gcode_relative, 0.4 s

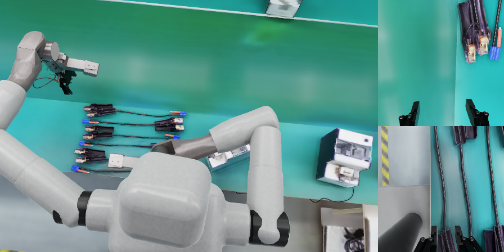R 162 138 68, 3 34 -94, 100 -2 2, 26. L 466 455 110, 0 0 -100, -100 -1 0, 69. Camera -16 -40 1217, 31 2 -95, 10 -99 1

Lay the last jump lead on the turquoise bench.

T1 G91 G1 X12.8 Y-55.4 Z71.6 A-0.4 B0.4 C-0.1 S70.2
T2 G91 G1 X0.0 Y0.0 Z0.0 A0.0 B0.0 C0.0 S70.1
